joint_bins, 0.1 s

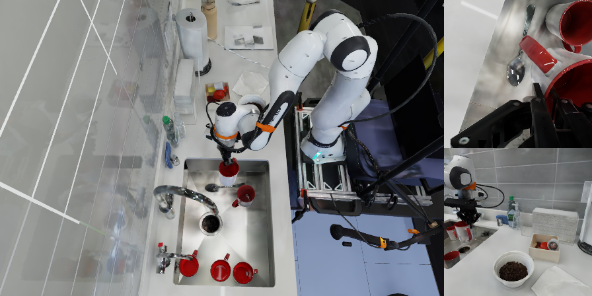R joints -54 10 68 -146 -2 151 -8, 434 151 99, -2 14 -99, -40 91 14, 7. Camera 419 673 1262, 3 -45 -89, -100 -7 0

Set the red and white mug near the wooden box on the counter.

141 111 114 124 153 119 102 1
